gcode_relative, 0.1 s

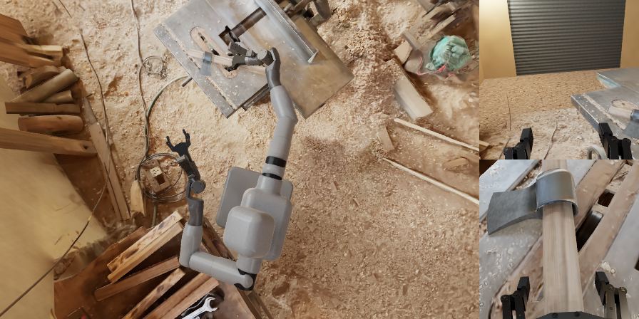R 350 -752 24, 78 0 -63, 1 -100 0, 72. L 454 -269 256, 61 -78 8, -79 -61 3, 71. Camera 131 -154 1514, 1 -6 -100, -97 -26 0

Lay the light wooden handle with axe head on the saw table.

T1 G91 G1 X-0.4 Y-0.2 Z2.6 A-0.1 B-0.1 C0.1 S72.3
T2 G91 G1 X0.0 Y0.0 Z0.0 A0.0 B0.0 C0.0 S72.4
